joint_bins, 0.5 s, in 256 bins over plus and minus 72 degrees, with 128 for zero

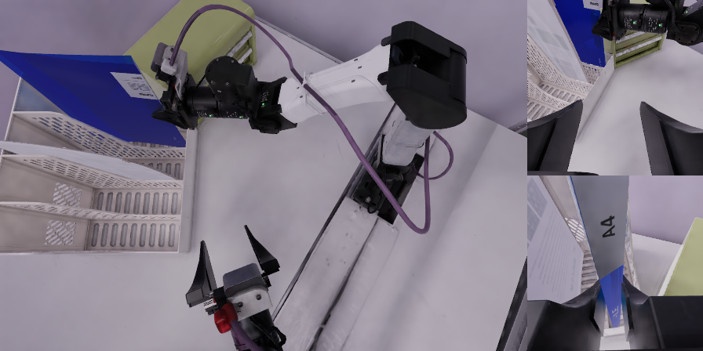R joints 21 101 58 37 -5 3, 485 -96 209, 89 45 -10, 44 -89 -7, 16. L joints -65 52 34 15 -28 0, 213 41 275, 80 -60 -5, -60 -80 -3, 69. Camera 150 21 736, 14 -21 -97, -85 -53 -1

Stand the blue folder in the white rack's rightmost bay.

128 131 126 132 128 128 0 128 128 128 128 128 128 204
